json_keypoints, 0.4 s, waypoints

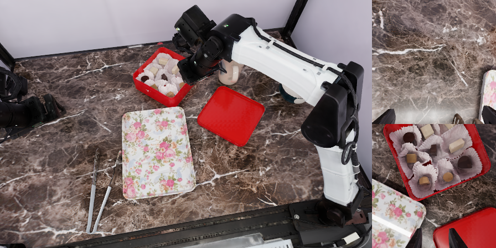R 423 -83 162, 37 23 -90, 42 -91 -6, 30. L 359 331 141, 44 -21 -88, 14 -95 29, 95. Camera -35 4 716, 48 -8 -88, -16 -99 0
{"right": {"points": [379.0, -110.3, 269.6, 413.0, -60.2, 163.0, 434.0, -105.6, 160.2]}, "left": {"points": [306.8, 355.6, 246.0, 367.4, 276.3, 157.8, 350.8, 385.4, 123.9]}}

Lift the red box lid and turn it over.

{"right": {"points": [326.6, -209.9, 268.5, 357.7, -178.8, 154.1, 348.3, -227.4, 149.1]}, "left": {"points": [306.9, 355.5, 246.2, 367.4, 276.1, 158.0, 351.2, 385.2, 124.2]}}
